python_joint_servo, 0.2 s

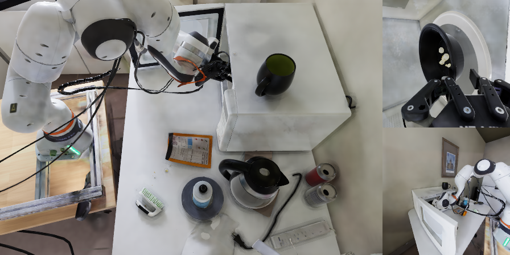R joints -3 38 18 -110 -120 141 47, 710 109 96, 76 -30 -58, -54 23 -81, 37. Camera 357 -515 960, 11 45 -89, 97 -24 0
arm.servo_j([-0.055, 0.669, 0.318, -1.924, -2.102, 2.455, 0.821])
arm.gripper.move(0.037)

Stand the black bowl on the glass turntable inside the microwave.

arm.servo_j([-0.057, 0.648, 0.318, -1.936, -2.090, 2.459, 0.811])
arm.gripper.move(0.038)
